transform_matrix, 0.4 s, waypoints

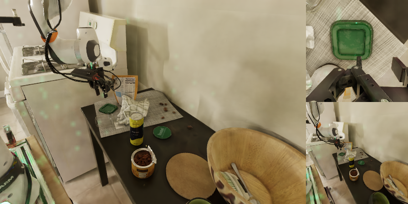R 459 307 79, 9 -2 -100, -32 94 -5, 52. Camera 111 -419 521, 62 58 -53, 71 -70 6
matrix: -0.942 -0.325 0.088 0.459 -0.327 0.945 -0.018 0.307 -0.077 -0.045 -0.996 0.079; gripper: 0.052

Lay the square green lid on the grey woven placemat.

matrix: -0.938 -0.341 0.064 0.437 -0.343 0.939 -0.028 0.295 -0.051 -0.048 -0.998 0.125; gripper: 0.060
